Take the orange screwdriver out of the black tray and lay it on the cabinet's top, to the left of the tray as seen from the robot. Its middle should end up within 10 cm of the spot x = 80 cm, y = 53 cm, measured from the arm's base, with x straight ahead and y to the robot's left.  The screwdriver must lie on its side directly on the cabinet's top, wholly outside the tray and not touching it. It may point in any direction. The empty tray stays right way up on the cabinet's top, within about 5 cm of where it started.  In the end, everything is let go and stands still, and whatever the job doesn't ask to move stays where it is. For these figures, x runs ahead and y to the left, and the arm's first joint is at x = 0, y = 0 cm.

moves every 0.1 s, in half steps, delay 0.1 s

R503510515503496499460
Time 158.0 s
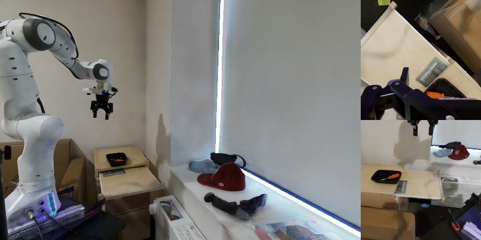C508 R381546543490599495407493536090e360455432

R505520528504490500460
R510544560510476499460
R515564588517464498464
R521588619525444496473
R526606640532426495482
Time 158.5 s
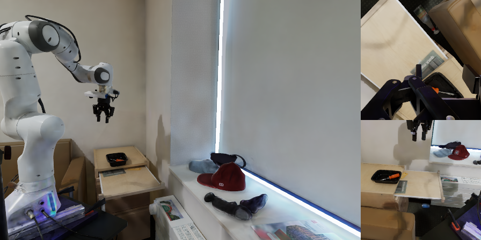C508 R382551551491600500404491525055e362455437

R526614647537414495491
R525616646539408496500
R523614645542404498500
R523610645545402497500
R526616647546404496500
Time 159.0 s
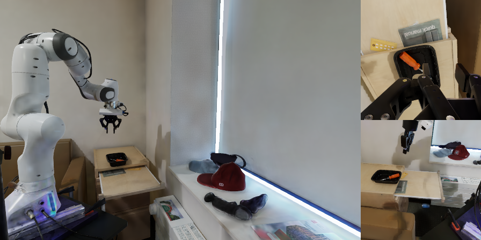C508 R385573575489598519405495469041e369460457

R529624651546404496500
R526626644540414497500
R524624639538426498500
R520604618530444500500
R515582602524460502500
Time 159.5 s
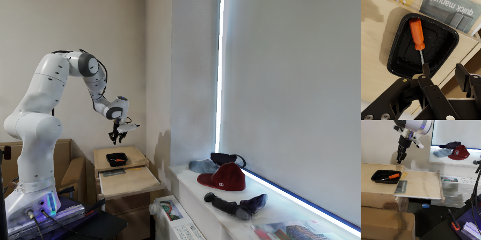C508 R389596595478592532436511424041e381473478

R510556581519476503500
R506534565514488503500
R504514548510494503500
R501500535508498502500
R502494526506498501500
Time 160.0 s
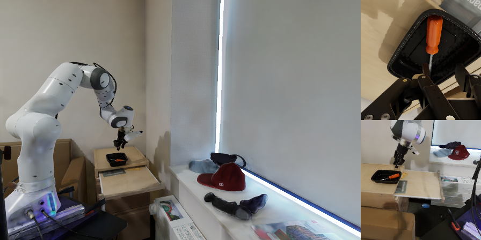C508 R391608605473590535446515417041e389484488

R503492520506498501500
R502492517
R501494514
R500496512
R501498510
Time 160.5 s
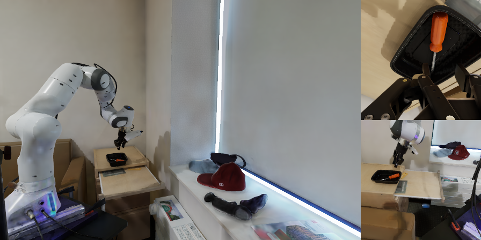C508 R391607607472589536447517417041e389485488

R502500505
hold
hold
hold
hold
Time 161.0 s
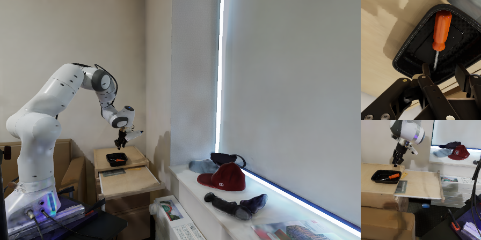C508 R391607608472588537447517417041e390486489

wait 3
R496510503
R492520507
R485546515497502501500
R479568522
R476586528497504501500
R476598530
R483596527
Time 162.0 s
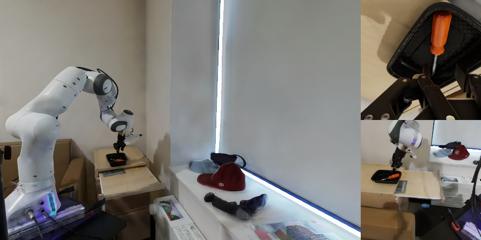C508 R388615609471588537446516417041e390491492

R489590524
R498574520
R502562517
R504546514
R503538511
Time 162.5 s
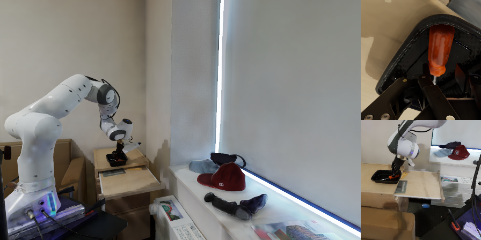C508 R386630612470588537444515419041e391501498

R502530508
R501526507
R499520506
R499518506
R500512504
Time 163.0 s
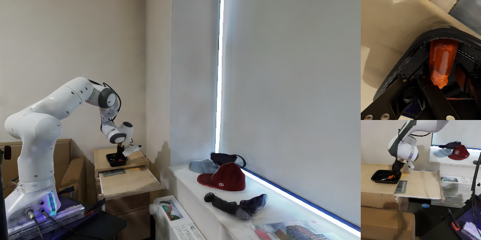C508 R386635612470588537443515419041e392505500

R500508504
R498506504
R498506504
R499506502
R499506502
R502504501
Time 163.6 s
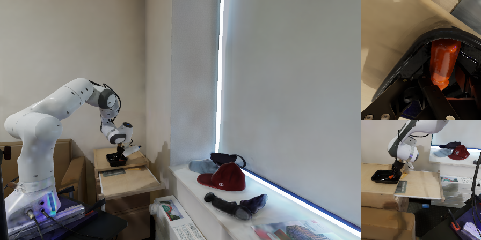C508 R386636613471588537445516418041e392506501

R503504499
R505502498
R505500498
hold
hold
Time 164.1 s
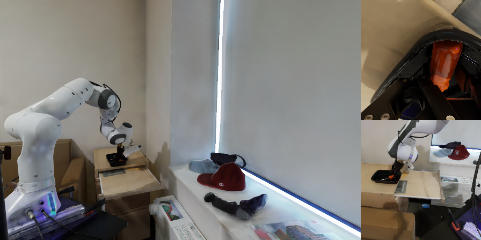C508 R386636613472589537446517418041e392507501

hold
hold
hold
hold
hold
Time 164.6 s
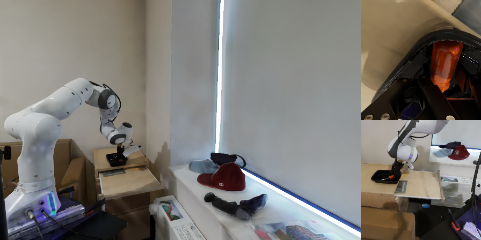C508 R386636613472589536445516418041e392507501

R499498497499500502460
R498498499499500502460
R498498499499500502462
R499500497499500502471
R499498497499500502471
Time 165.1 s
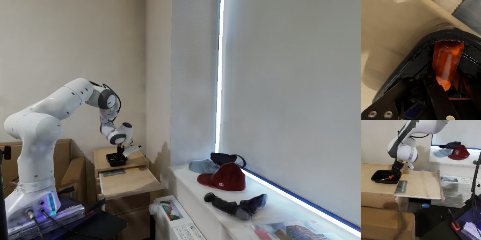C508 R386636613472589537445516418029e392507501

R499498497499500502471
R497490496
R497482496
R496464495
R495444493
R489422494
R484406491
R478414490
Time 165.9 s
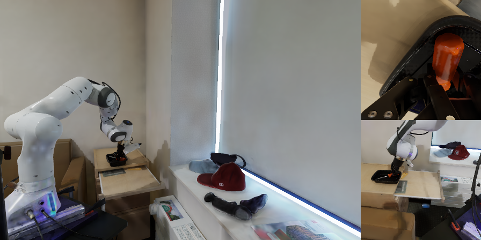C508 R386630615472588537444516419029e391504500

R474428490
R476456485
R485478482
R491492479
R497498480
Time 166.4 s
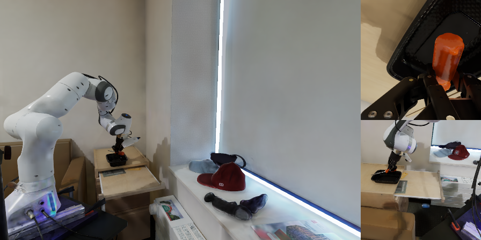C508 R383620617471588538444516419029e389498498

R499496481
R498494483
R499492486
R498492487
R499494493
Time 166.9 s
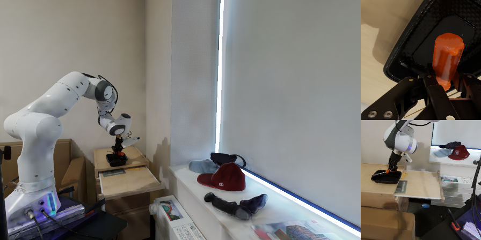C508 R383620615471589537444516418029e389497497

R500498496
hold
hold
hold
hold
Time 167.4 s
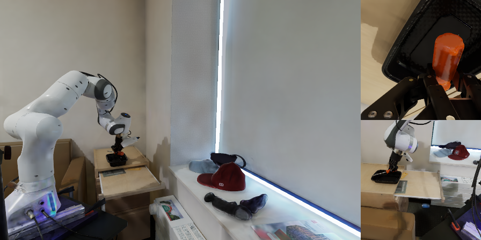C508 R383620614471589536445515418029e388495497

R500502504
R500502504
R500502504
R500502504
R500502504
R487498516500504500490
R476496528499508502490
R447488555500524504490
R425484582501538507490
R403484606501558510490
R391490623502572513490
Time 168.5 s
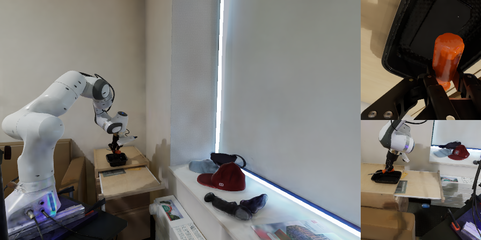C508 R375617619473589537434511425029e382497499

R387502632504582514490
R386512636503588515490
R395532634506582515490
R402548633507576513490
R422568617508556511490
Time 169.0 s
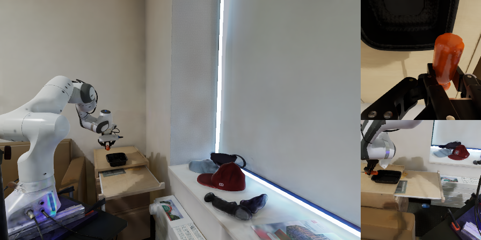C508 R354616637487589544406503466029e360506506

R439582599507540508490
R462584577506522506490
R478578561507510504490
R487564548505504503490
R490554538505502503490
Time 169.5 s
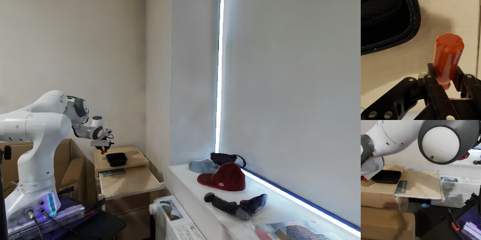C508 R344628649495588547401501487029e349528510

R491542529
R494534524
R494530519
R496526516
R497522514
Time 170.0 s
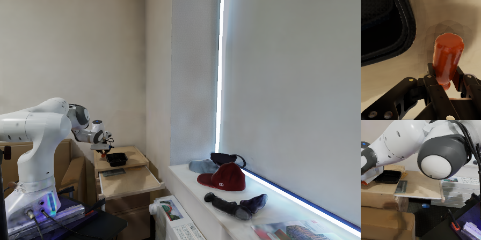C508 R343635652494587548401500488029e350539511

R498520512
R499514511
R500512509
R500508509
R501508507
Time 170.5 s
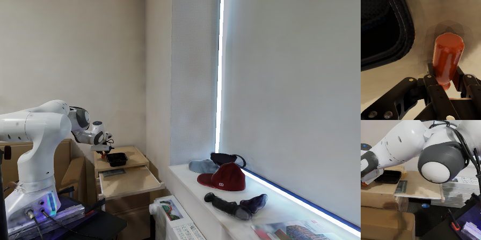C508 R343637652494587549401500488029e350542511

R499508506
R499508506
R500508504
R500506504
R501504503
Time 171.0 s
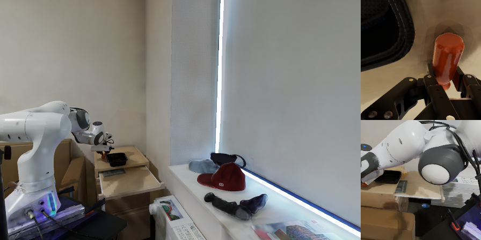C508 R342637653494587549401500488029e350544511

hold
hold
hold
hold
hold
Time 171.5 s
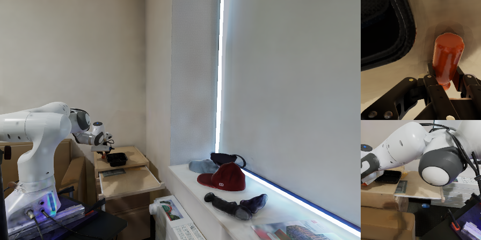C508 R342637653494587550401500488029e351545511

R499500497500500500517
R499498497500500500517
R499498497500500500517
R499496497500500500511
R500488496
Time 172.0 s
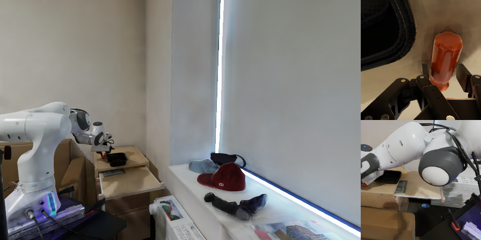C508 R342637653494587550401500488045e351545511

R500478496
R500456491
R502436488
R503410479
R499394468
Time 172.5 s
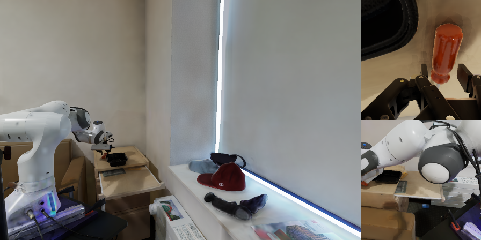C508 R343633654494586550401499489046e351541511

R496386457
R496388445
R495408443496494498500
R495430443496494498500
R494460449496494498500
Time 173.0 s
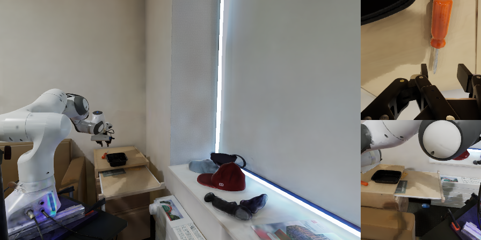C508 R344615653494586551401499490046e349524510

R495480456
R494492465
R493496471
R492494477
R491490479
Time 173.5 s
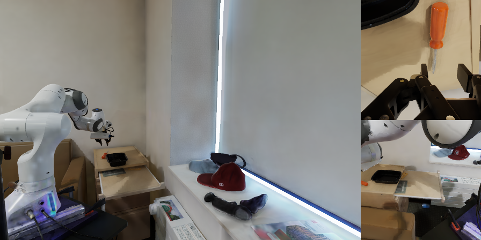C508 R344612650494587549401499489046e348517508

R494494478
R497506476
R504516477
R507522483
R508520490
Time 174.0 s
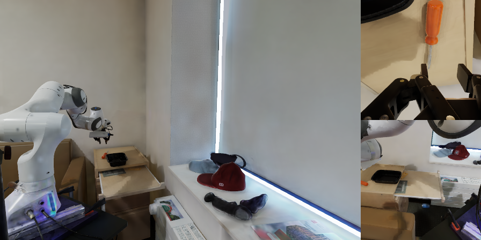C508 R343609648493586550401500487046e348513507

R504512497
R500504504
R498498508
R498498508
R498498508
R498498508
R498498508
R499498506
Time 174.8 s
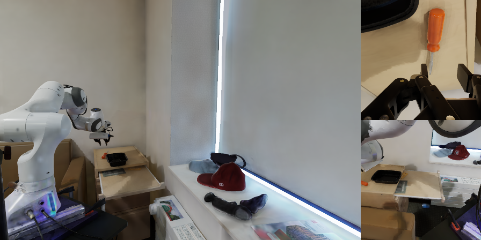C508 R343611646494587549401500487046e348512507

R499500506
R500504504
R501504503
R501506503
R501506503
R502506501
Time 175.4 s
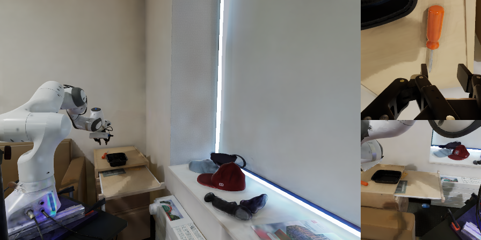C508 R343610647494587549401500487046e348512507

R502504501
hold
hold
hold
hold
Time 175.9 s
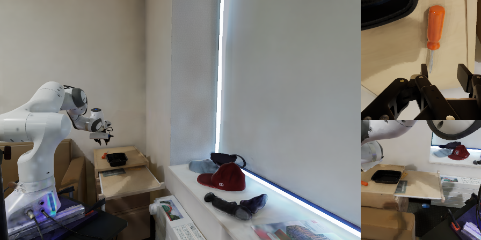C508 R343611647494587550401500487046e348513507

hold
hold
hold
hold
hold
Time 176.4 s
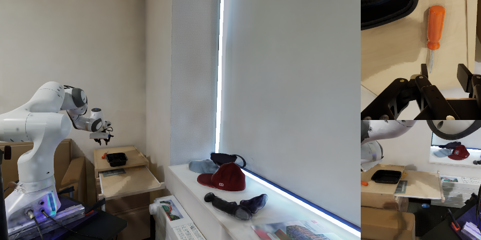C508 R343611647494587549401500487046e348513507

done
